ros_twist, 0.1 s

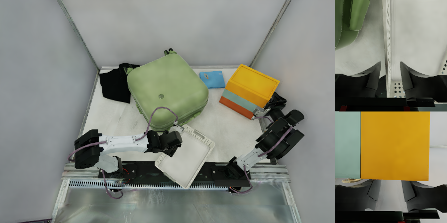R 369 -541 179, 97 23 -6, 6 -1 100, 49. L 116 24 68, 38 -29 -88, -58 -81 2, 50. Camera -161 2 956, 49 3 -87, 1 -100 -3

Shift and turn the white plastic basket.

right_twist: {linear: {x: 0.002, y: -0.004, z: 0.000}, angular: {x: 0.00, y: 0.00, z: 0.00}}
right_gripper: {position: 0.049}
left_twist: {linear: {x: 0.000, y: 0.000, z: 0.000}, angular: {x: 0.00, y: 0.00, z: 0.00}}
left_gripper: {position: 0.050}
